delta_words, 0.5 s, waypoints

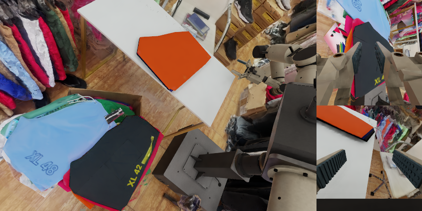R 784 629 600, -78 34 53, 43 -34 84, 76. L 4 776 -176, -9 59 80, 34 -74 58, 22. Camera 914, 36 87 35, 92 -38 0

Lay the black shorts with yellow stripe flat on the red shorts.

done
